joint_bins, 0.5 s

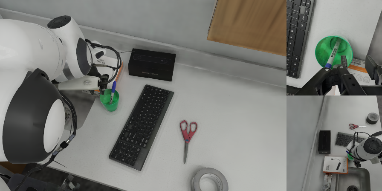R joints -8 16 18 -127 -23 140 17, 543 70 112, 2 -15 -99, -17 97 -15, 33. Camera 81 -245 911, 52 14 -84, 27 -96 0

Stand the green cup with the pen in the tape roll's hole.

129 136 124 127 122 136 132 103
